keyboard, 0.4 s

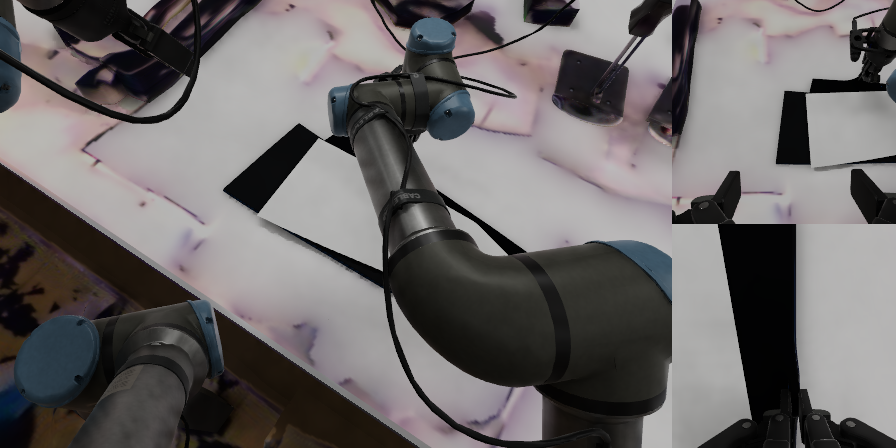R 172 771 577, 0 100 0, 62 0 79, 9. L -208 395 448, 25 88 41, 84 2 -54, 88. Camera 822, 3 89 46, 100 -3 0

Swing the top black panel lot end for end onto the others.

R> d49 r1 s18 e22 x9
